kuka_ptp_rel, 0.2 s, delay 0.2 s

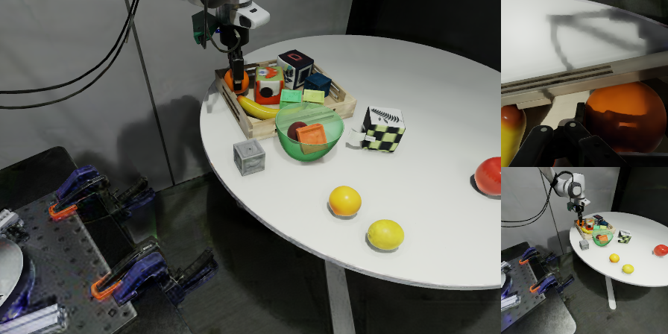R joints 34 55 -18 -84 21 137 42, 661 235 47, -1 0 -100, 55 84 -1, 72. Camera 158 -384 511, 47 52 -71, 74 -67 1

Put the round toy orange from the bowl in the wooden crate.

PTP_REL {A1 0.09, A2 0.11, A3 -0.13, A4 0.12, A5 0.14, A6 -0.08, A7 -0.05}
GRIP(32.4)
